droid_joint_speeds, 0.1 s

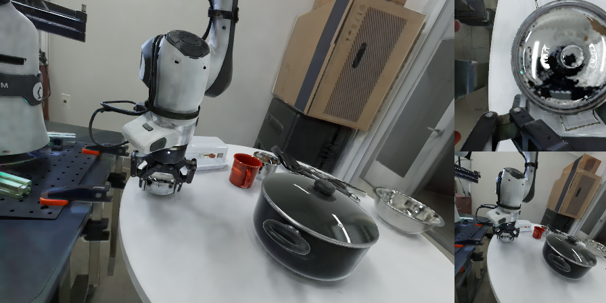R joints -28 23 24 -158 71 173 15, 309 -22 17, 2 28 -96, 100 -3 1, 66. Camera 274 -510 335, 31 88 -35, 94 -22 27

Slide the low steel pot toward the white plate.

[-0.03, 0.04, 0.27, 0.07, 0.44, 0.15, 0.06, 0.19]
